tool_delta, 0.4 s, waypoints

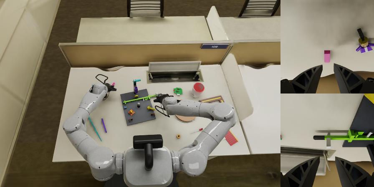R 166 1159 630, -17 72 67, -97 0 -25, 29. L -232 1224 750, 18 76 63, -96 0 27, 30. Camera 1272, 1 87 48, 100 -1 0

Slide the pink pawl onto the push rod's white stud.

R502499500500500500501 L500499512499500500496
